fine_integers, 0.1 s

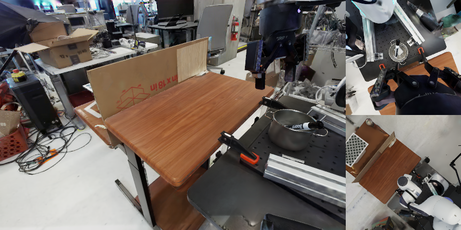R 298 43 147, -24 10 -96, 35 94 0, 87. Camera 185 460 326, 63 -53 -57, -67 -74 -5
29828,4298,14678,-5117,-28341,-741,8700

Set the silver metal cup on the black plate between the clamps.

30006,4305,14581,-5126,-28375,-756,8700
